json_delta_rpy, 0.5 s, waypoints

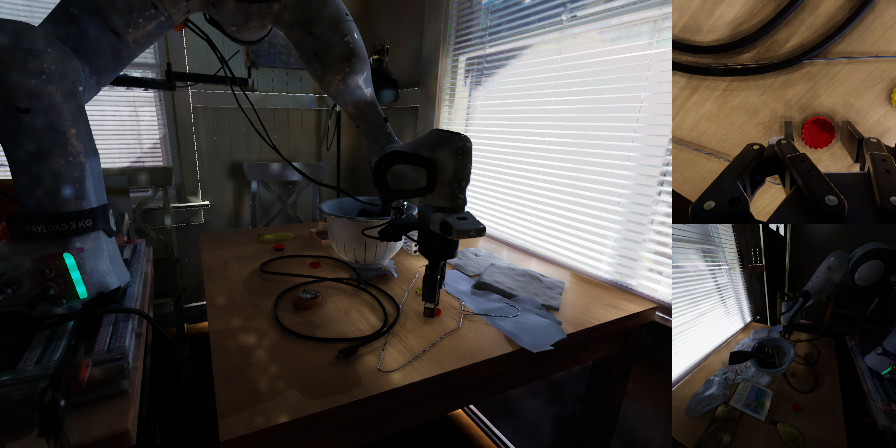R 607 -176 15, -2 1 -100, 76 65 -1, 49. Camera 154 -671 373, 41 87 -28, 90 -43 1

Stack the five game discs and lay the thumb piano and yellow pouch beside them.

{"arm": {"position": {"x": 4.2, "y": -1.0, "z": -3.4}, "rotation": {"roll": -0.3, "pitch": -1.1, "yaw": -0.1}}}
